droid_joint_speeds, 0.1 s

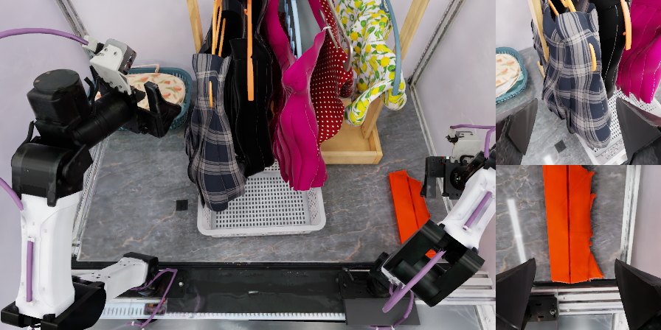R joints -46 71 64 -61 -19 -40, 201 -459 177, 49 -3 -87, -3 -100 1, 85. L joints -11 63 104 -56 18 1, 252 202 478, 84 -49 -26, -48 -87 8, 85. Camera -182 9 969, 51 3 -86, 1 -100 -3

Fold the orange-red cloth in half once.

[0.01, 0.01, 0.01, 0.00, 0.01, 0.00, 0.00, 0.00, 0.00, 0.00, 0.00, 0.00, 0.00, 0.00]
